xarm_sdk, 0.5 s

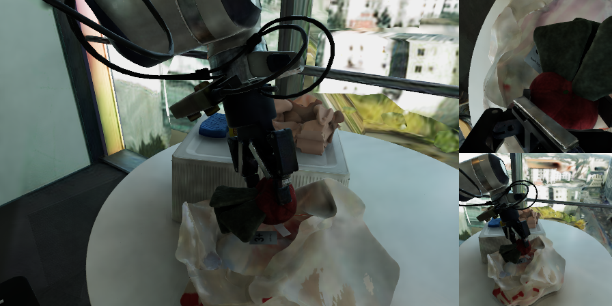R 503 13 187, -8 -44 -90, 21 87 -44, 69. Camera 198 -225 466, 60 65 -47, 73 -68 0
arm.set_servo_cartesian([503.0, 13.4, 186.9, -153.6, 1.0, 166.9])
arm.set_gripper_position(690)

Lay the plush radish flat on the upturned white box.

arm.set_servo_cartesian([500.5, 29.8, 242.8, -154.1, -1.1, 167.5])
arm.set_gripper_position(448)
